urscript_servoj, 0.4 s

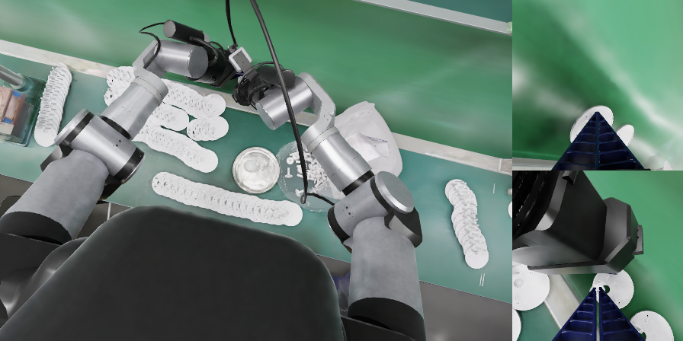R joints -57 -16 51 -62 -47 43 -96, 508 75 55, 43 52 -74, 80 -60 4, 5. L joints -52 19 -23 -41 56 48 38, 552 88 10, 42 -38 -83, 61 -56 56, 0. Camera 160 -41 859, 13 3 -99, 23 -97 0
servoj([-0.9962, -0.2829, 0.8849, -1.0893, -0.8179, 0.7591, -1.6741]) # right
rq_move(243) # right
servoj([-0.9061, 0.3313, -0.4055, -0.7096, 0.9823, 0.8316, 0.6676]) # left
rq_move(255) # left

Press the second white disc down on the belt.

servoj([-1.0218, -0.2932, 0.9428, -1.0671, -0.8517, 0.7224, -1.6522]) # right
rq_move(255) # right
servoj([-0.9052, 0.3285, -0.4071, -0.7040, 0.9816, 0.8307, 0.6688]) # left
